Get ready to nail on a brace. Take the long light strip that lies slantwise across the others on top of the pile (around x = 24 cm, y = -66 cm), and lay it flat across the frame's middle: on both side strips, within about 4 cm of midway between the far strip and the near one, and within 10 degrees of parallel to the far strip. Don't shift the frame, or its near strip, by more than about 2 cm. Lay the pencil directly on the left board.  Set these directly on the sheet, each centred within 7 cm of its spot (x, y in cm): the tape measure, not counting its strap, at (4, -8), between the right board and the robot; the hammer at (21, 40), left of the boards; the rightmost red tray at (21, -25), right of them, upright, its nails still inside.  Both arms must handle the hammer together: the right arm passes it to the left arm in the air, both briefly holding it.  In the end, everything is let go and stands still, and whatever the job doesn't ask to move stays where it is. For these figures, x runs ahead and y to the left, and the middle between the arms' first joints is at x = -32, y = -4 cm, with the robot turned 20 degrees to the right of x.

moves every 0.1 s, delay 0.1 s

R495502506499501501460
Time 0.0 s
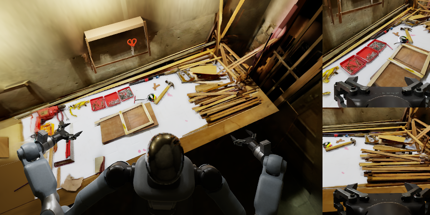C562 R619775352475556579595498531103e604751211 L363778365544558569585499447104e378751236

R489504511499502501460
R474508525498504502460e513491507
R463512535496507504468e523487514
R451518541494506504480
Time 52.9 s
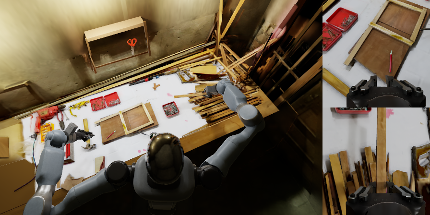C562 R580816446474589538489459590023e612707339 L381804360532586539577500437021e371725241

R430499482499494500490e495495503
R432499482500495500490e494498505
R431499481500495501490
R431500480499494501490
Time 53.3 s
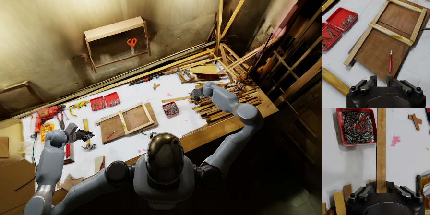C562 R554816439473589536483459590023e609705341 L381804360532586539577500437021e371725241

R432498482499494500490
R433498483500494500490
R433499483500495500490
R434499482499495500490
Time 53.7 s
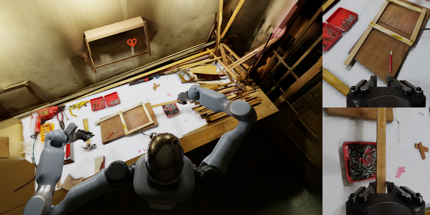C562 R528816431471590533477460589023e601703346 L381804360532586539577500437021e371725241

R433500481499494500490e475505518
R434500483500495500490e474507518
R434501482499495500490
R434500481499495501490
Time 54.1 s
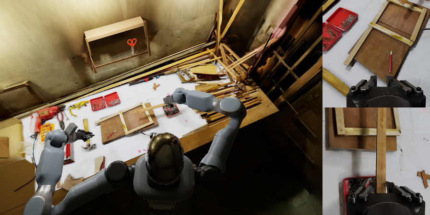C562 R503816423469590530471461588023e590704353 L381804360532586539577500437021e371725241

R435499483500495500490
R436499484500495500490
R434499484500495500490
R437500485500496500490
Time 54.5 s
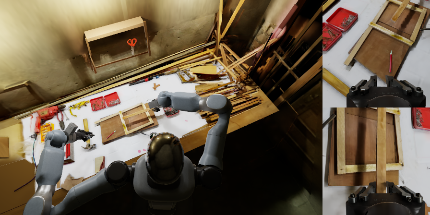C562 R477815414467591527465462586023e574706360 L381804360532586539577500437021e371725241

R436500485499496500490
R454518490500497500490
R472535496e477532508
R492538499e491532506
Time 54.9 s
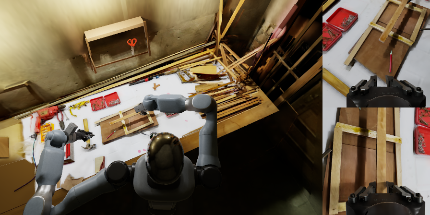C562 R456819408466591525461462584023e559710363 L381804360532586539577500437021e371725241

R497527499
R499515502
R499512501
R498506500
